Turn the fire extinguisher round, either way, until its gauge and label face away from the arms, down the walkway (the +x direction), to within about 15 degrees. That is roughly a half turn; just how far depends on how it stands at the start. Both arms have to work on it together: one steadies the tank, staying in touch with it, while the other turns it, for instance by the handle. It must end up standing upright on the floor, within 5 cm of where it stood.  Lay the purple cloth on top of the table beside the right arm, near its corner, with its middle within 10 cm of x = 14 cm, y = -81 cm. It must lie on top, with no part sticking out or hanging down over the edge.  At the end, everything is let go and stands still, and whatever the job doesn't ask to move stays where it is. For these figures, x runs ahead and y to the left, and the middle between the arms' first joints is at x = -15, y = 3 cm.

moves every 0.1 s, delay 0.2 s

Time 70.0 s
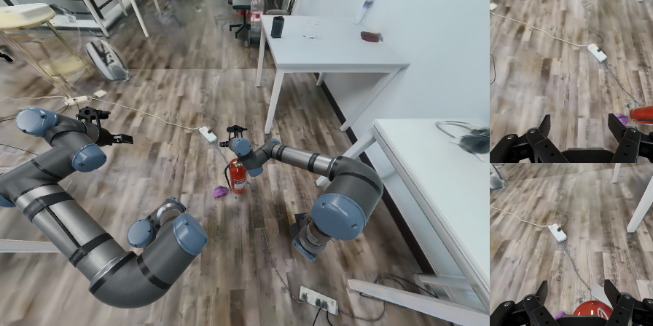C559 R481687394477574564597514518088 L362644358493588548599501512088

R428530424503498511500
R435529423502498511500
R441528423502498511500
R450525430501498510500
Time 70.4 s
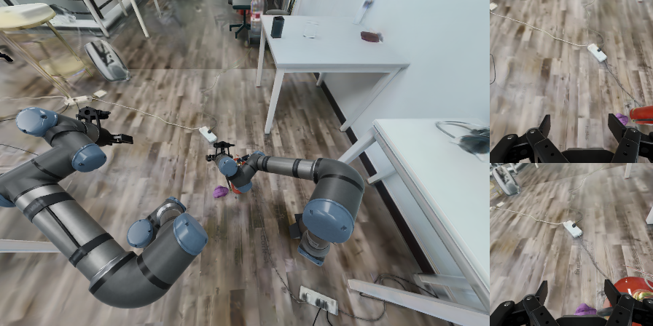C559 R461695376469570565595523520088 L362644358493588548599501512088

R463520445501498508500
R476513464500498505500
R486508479500499503500
R493504489
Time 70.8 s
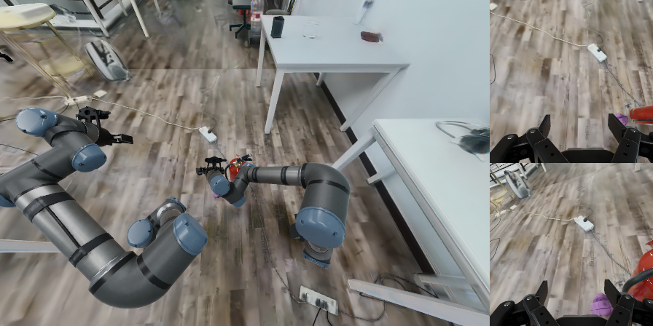C559 R449701359463566565593530522088 L362644358493588548599501512088

R497502495
R498501498
hold
R498508501500501499500
